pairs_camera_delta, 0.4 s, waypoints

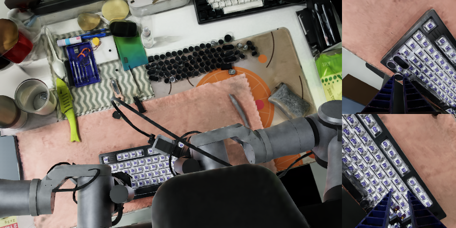R 38 115 1070, -23 7 97, 40 -91 15, 33. L -135 213 1036, 1 17 98, 56 -82 14, 17. Camera 1113, 0 -16 -99

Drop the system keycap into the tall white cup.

R: position x=+0 y=+1 z=+2 rotation rx=-0.1 ry=-0.1 rz=+0.1 grip=-1 | L: position x=-72 y=-90 z=-68 rotation rx=+4.5 ry=-7.8 rz=-1.7 grip=-17
